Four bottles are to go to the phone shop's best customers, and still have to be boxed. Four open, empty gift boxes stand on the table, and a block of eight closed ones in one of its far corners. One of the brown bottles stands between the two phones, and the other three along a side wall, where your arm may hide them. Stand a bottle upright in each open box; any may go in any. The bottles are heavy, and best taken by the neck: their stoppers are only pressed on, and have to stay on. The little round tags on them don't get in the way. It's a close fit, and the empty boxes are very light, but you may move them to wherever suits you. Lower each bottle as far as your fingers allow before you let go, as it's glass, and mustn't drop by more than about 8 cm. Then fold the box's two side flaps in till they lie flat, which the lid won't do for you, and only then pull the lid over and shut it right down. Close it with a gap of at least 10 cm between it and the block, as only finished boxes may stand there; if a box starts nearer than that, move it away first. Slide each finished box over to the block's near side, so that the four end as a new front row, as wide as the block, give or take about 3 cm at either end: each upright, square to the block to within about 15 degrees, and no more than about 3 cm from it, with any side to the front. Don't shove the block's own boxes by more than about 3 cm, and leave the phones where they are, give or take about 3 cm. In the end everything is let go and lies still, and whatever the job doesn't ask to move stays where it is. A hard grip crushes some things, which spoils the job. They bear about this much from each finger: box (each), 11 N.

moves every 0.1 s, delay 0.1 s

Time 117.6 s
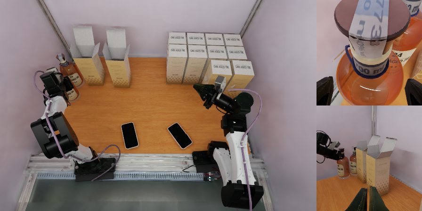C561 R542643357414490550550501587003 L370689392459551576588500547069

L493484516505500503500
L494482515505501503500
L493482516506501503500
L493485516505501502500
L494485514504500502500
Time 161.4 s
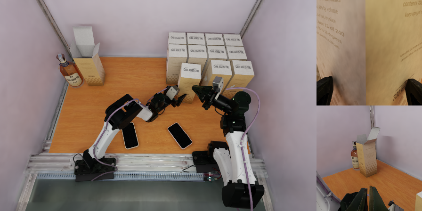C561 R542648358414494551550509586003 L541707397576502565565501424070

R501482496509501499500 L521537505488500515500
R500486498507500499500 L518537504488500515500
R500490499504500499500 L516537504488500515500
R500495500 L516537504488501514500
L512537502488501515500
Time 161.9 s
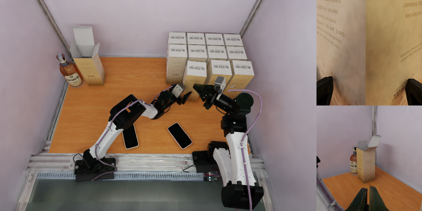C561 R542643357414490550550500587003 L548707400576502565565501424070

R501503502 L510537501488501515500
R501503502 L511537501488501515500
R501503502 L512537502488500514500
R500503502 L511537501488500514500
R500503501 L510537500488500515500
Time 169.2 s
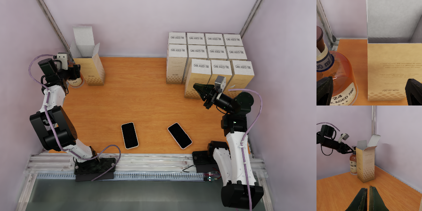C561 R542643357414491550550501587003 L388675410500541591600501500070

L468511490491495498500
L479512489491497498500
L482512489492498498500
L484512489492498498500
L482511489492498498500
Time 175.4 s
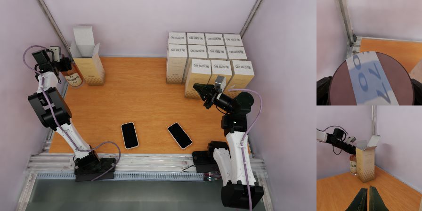C561 R542643357414491550550500587003 L368686428493548587600501508070

L500505500
hold
hold
hold
hold
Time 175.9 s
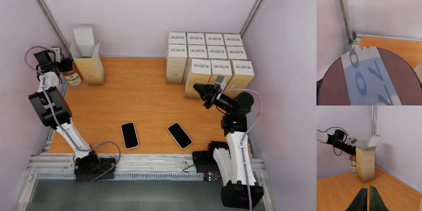C561 R542643357414491550550500587003 L368687428492549587600500509070

L500500499500500500460
L500500499500500500460
L500500499500500500460
L500500499500500500467
L500500499500500500468
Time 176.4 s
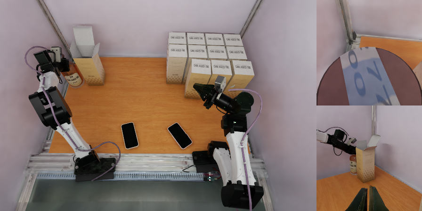C561 R542643357414491550550500587003 L368687428492549587600500509033

L500500499500500500468
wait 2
L499486503504500503490
L496471508508500505490
L496460500508500505490
L495450492507500504490
L496441481506500504490
L499432471505501503490
L498433474506501504490
L498428475509501505490
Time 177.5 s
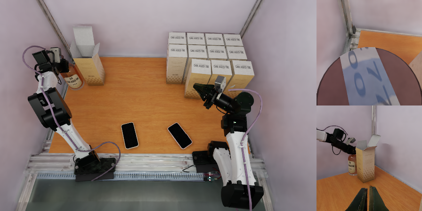C561 R542643357414491550550500587003 L369687424493554584599497510033

L499429487513503507490
L504419486515504509490
L504419491517504510490
L504421494518504510490
L502425499519504510490
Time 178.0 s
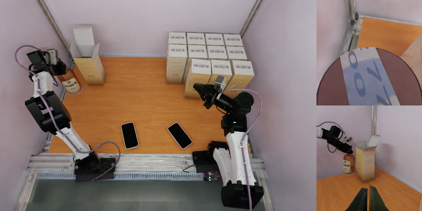C561 R542643357414491550550500587003 L369684416493560580599495513033

L503421492518504510490
L503426493517504509490
L503427493517504509490
L502428497518504510490
L504424494518505510490
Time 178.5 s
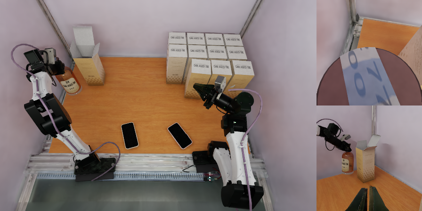C561 R542643357414491550550500587003 L369680414492560580599495513033

L504428495518505510490
L510417490519504510490
L509419492519504510490
L508422495519504510490
L506428499519505510490
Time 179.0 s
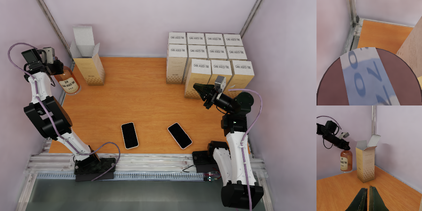C561 R542643357414491550550500587003 L370676411491559580599496513033

L511424496519504510490
L510428497518504510490
L510428497518504510490
L513420494520504511490
L511424496519504511490
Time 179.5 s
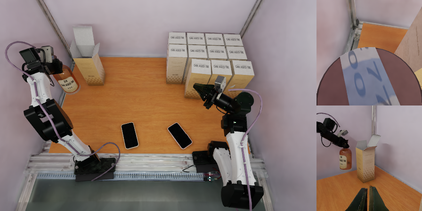C561 R542643357414491550550500587003 L372672409491557581599497513033

L509428497519503510490
L515420495520503511490
L513424497519503511490
L512428498518503510490
L516419495520502511490
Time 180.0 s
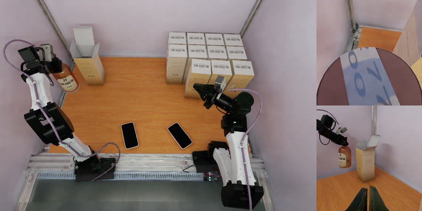C561 R542643357414491550550500587003 L374666407490556583599498513033

L512423496519502510490
L510425497519502510490
L508427498520502510490
L512418496521501511490
L511419497521501511490
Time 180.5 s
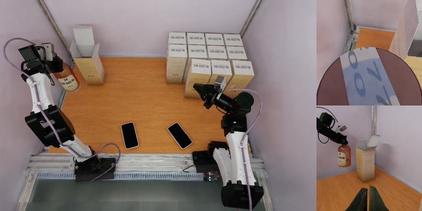C561 R542643357414491550550500587003 L377664405490555583599499512033

L511421497521501510490
L508423498521502510490
L504428500520501509490
L510418496522501511490
L510418496522501511490
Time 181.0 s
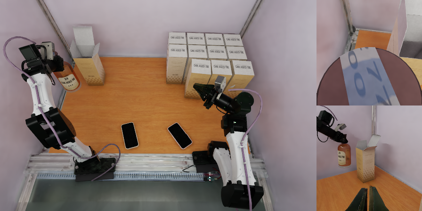C561 R542643357414491550550500587003 L379661405490554583599500512033

L509420497521501510490
L506428499520501509490
L509426498519501509490
L515420494520500510490
L515421494520500510490
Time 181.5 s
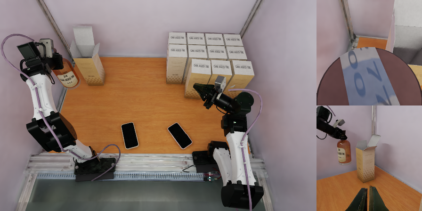C561 R542643357414491550550500587003 L381654403488550586599502512033

L512422495520501510490
L506428496520500509490
L501436498518500509490
L508430495519500509490
L515418491521499510490
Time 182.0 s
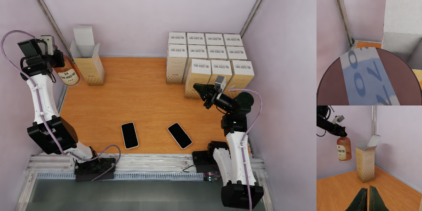C561 R542643357414491550550500587003 L385648402488547587599504512033

L514421492520499510490
L519417489521500510490
L513432492518500508490
L513435490516499508490
L515434489516498508490
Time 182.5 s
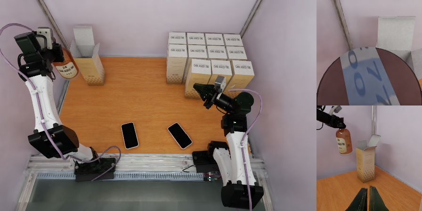C561 R542643357414491550550500587003 L391633400486538591599508512033

L520428486517498508490
L517431488517498508490
L518427488519498508490
L519425490520497509490
L515433492518497508490
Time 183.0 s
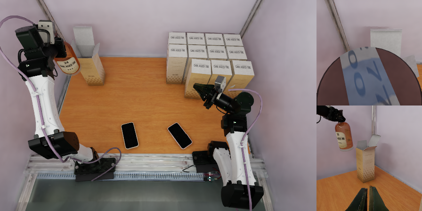C561 R542643357414491550550500587003 L398623398485534593599511512033

L516440502517497508490
L515448511516496507490
L514459524515495507490
L514470537513495506490
L510478543512495506490
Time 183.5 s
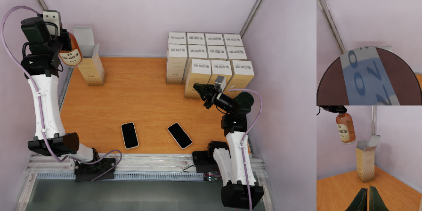C561 R542643357414491550550500587003 L408612399484527595598516512033

L506477541513494506490
L502470534515494506490
L498459521518494505490
L498450516520495505490
L498449514521495505490
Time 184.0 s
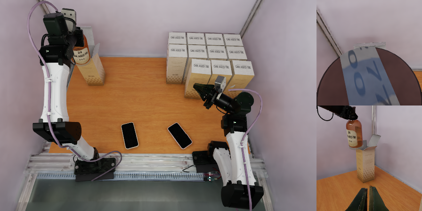C561 R542643357414491550550500587003 L412620411482533593597520512033

L499451516520496504490
L500457517518497504490
L500461517517497504490
L499462515516497504490
L499461513517497504490
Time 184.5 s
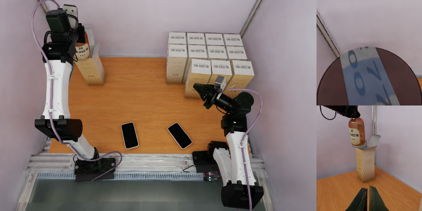C561 R542643357414491550550500587003 L414618415480530593597521514033

L499458513517497504490
L499458511517497504490
L498457510517497504490
L497459508517497503490
L496460506517497503490
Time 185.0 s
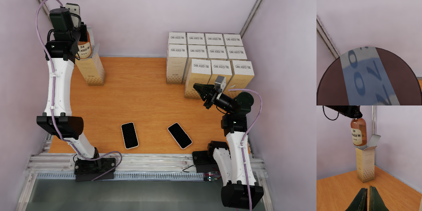C561 R542643357414491550550500587003 L415618417480529593597521514033

L495460506516497503490
L496460506516497503490
L496460506516497503490
L496462505516497503490
L498466504515498503490
L499472504512499502490
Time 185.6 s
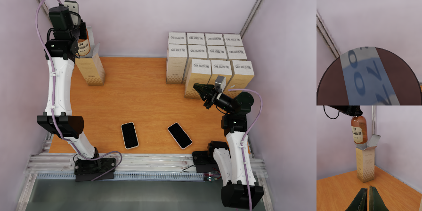C561 R542643357414491550550500587003 L414614418477525594596522518033

L500478503510500502490
L501484502507501501490
L501489502505501501490
L501493501503501500490
L501494501
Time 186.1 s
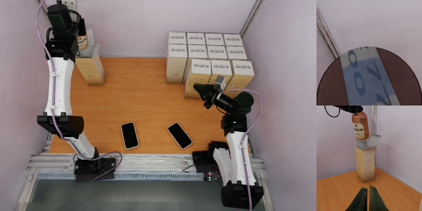C561 R542643357414491550550500587003 L413610419476517595595523520033

L501494501
L501492503505501500490
L501489506507501500490
L501495511508501500490
L501503516507501500490
L501516522505501500490
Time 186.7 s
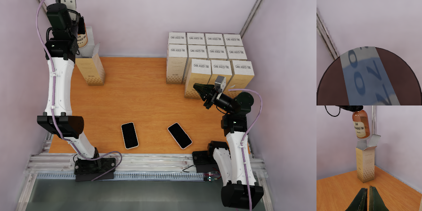C561 R542643357414491550550500587003 L413607419476512596595522521033

L501527524
L500532522501502500490
L499533520
L496532514
L495530508501501499490
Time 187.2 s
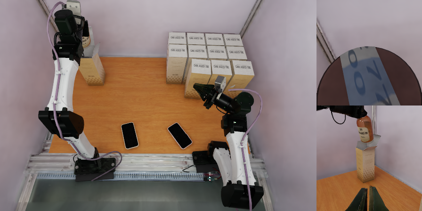C561 R542643357414491550550500587003 L413617426476512596595522521033

L495525500501500499490
L494519492501498498490
L499516482498498497490
L504514474495499495490
L509514474491502491490
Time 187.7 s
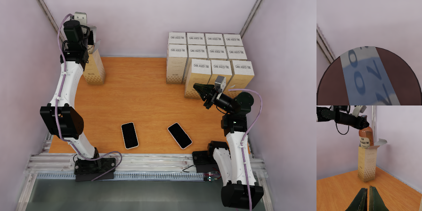C561 R542643357414491550550500587003 L413630428476517596595523520033

L510517477488503489490
R504502501499501499500 L507517483485503486490
R508503502498502497500 L503515487483503485490
R518506504495504493500 L500516491481503483490
R524509505492505489500 L495518498483502484490
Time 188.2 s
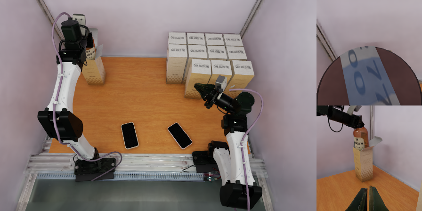C561 R544644358415492552552501585003 L415631423479528594597517516033

R527510505490504487500 L489523502483500485490
R526517504487503486500 L485529503483499487490
R518521500487500489500 L486528503485499488490
R511522496489498493500 L487525504488499489490
R501519491492496497500 L489521505492500491490
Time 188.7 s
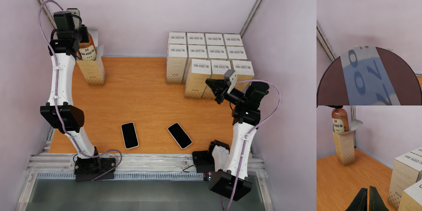C561 R556644363422510562562498578003 L410632426483539590599508515033

R496511489496496499500 L489518507496500493490
R494503490499496500500 L489523506496499494490
R494498491500496500500 L488527505496499494490
R495496492501496500500 L489535506496499494490
R495496493501496500500 L490544506496499494490
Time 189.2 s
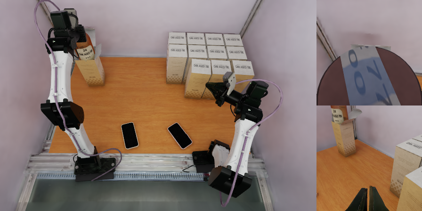C561 R557649363422516561562501578003 L406635429484541590599506515033

R496496494501497501500 L493551503496499494490
R497499496 L496549499497499495490
R498499498 L498540494501499495490
L499527491504499496490
L501514488507499496490
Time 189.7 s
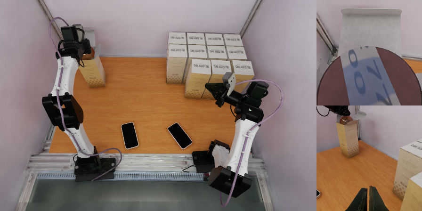C561 R556648361421515559560500580003 L404660432484551585599505516033

L503507487509498496490
L511501481508499496490
L519501476505499496490
L527497471503500495490
R501501501 L535495468502501495490
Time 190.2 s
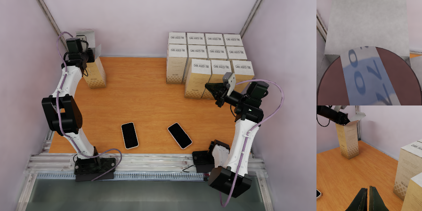C561 R556647361420515559560501580003 L406670429484548586599505516033

R501502501 L539494466501502495490
R501502501 L538496465500501495490
L535499465500501496490
R500502501 L532502465499500496490
R500502501 L531505465498499496490
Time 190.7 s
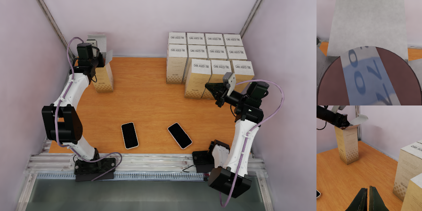C561 R556647361421514559560500580003 L422668420490547588600504509033

L530506465498499496490
L530507465497499496490
L530509464497499496490
L529509465496499497490
L528511464496499497490
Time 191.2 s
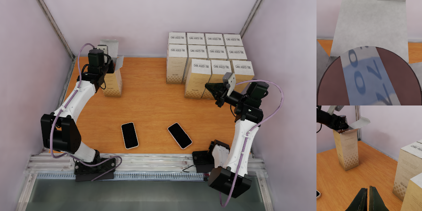C561 R556647361421514559560500580003 L438666411495545589600503504033

L527513465495498498490
L525515464495498498490
L524516464494498498490
L523518464494498499490
L522518465493497499490
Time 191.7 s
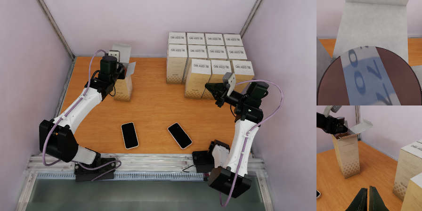C561 R556647361421514559560501580003 L453665403502544590600502497033

L522519465493497500490
L521519465493497500490
L520520465493497501490
L518520465493496501490
L517520466494496502490
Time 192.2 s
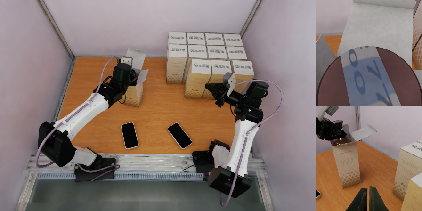C561 R556647361421514559560501580003 L469665394508543590600501491033

L515520468494496502490
L512519471494496502490
L504519476494495502490
L500519481494494503490
L496520484494494504490
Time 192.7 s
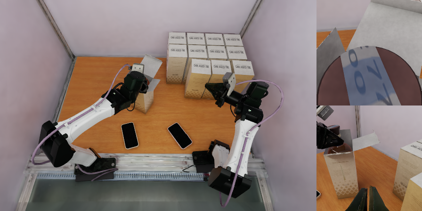C561 R556647361421514559560501580003 L483665385514543589599499485033

L495520487494494504490
L495520488494495504490
L493520491494494504490
L492521492494495504490
L492523493494495504490
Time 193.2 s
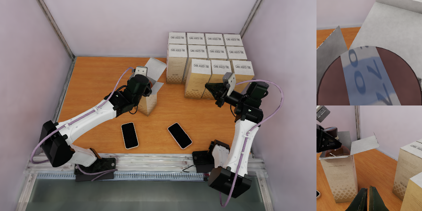C561 R556647361421514559560501580003 L486665382516543589599498483033

L492525494493496505490
L492526494493496505490
L491527495493496506490
L491529495493496506490
L490529495493496506490
L490529495493496506490
L490529495493496506490
L490529495493496506490
L490528495493496506490
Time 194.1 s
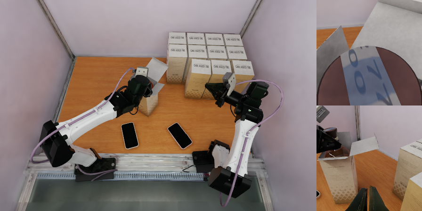C561 R556647361421514559560501580003 L487666381517544588598498482033

L490527496493496506490
L491523496494496506490
L492515497496497504490
L494506498498497503490
L496501499
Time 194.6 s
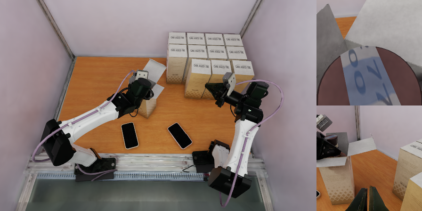C561 R556647361421514559560501580003 L486672380513549586599500485033

L497501499
L498501499
hold
hold
hold
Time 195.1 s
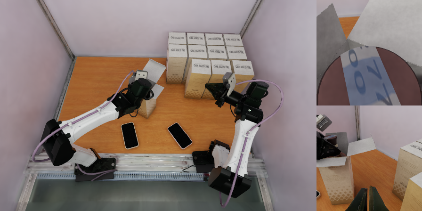C561 R556647361421514559560501580003 L485672380511549586599501487033

hold
L499500500499501501524
L499500500499501501524
L499500500499501501522
L501505498498502501500
L502510496497503502500
L502511496497503502500
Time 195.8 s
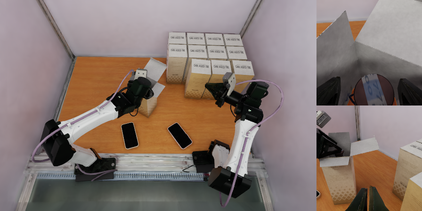C561 R556647361421514559560501580003 L485670381510547588599501488055

L501510497497502501500
L500508494497502501500
L500506490497502501500
L498501481497502501500
L496496473497501501500
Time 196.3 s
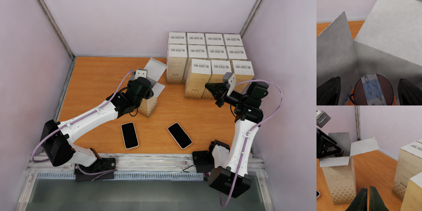C561 R556647361421514559560501580003 L485669380511547588599501487055

L493492466497501501500
L489490463497500502500
L480492468498503502493
L474494473499506502493
L466498481499512502484
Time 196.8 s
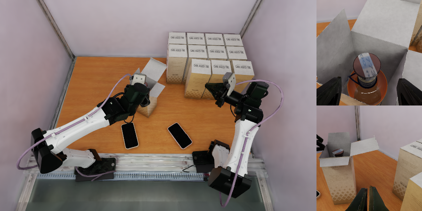C561 R556647361421514559560501580003 L484662368518546587598499480051

L464504486499519503488
L464508490499525503481
L470509490499530503488
L479507489500533503481
L489506489500534502488
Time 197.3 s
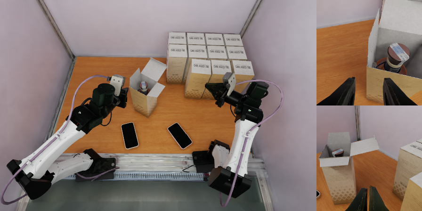C561 R556647361421514559560501580003 L465658364531543585594499466025

L497510487498532502492
L507514488497526502500
L508514487496523501493
L506512488496520500493
L500511491496517500500
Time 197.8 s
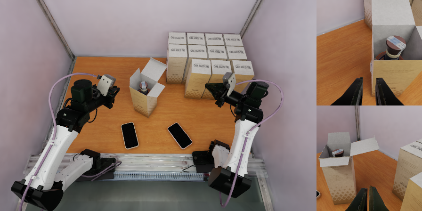C561 R556647361421514559560501580003 L459657362550542576583502444010

L498509492497515499500
L501507492497515499500
L503506494497513499500
L502505494497512499500
L501502495497512498500
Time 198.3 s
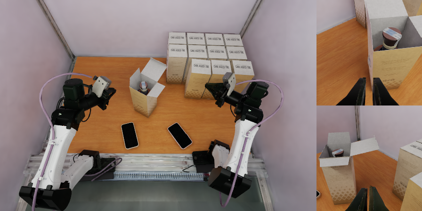C561 R556647361421514559560501580003 L456658360558542570576503435007

L500500496498510498500
L503499496498508498500
L506499496498507498500
L506499497498505497500
L505499498498504497500
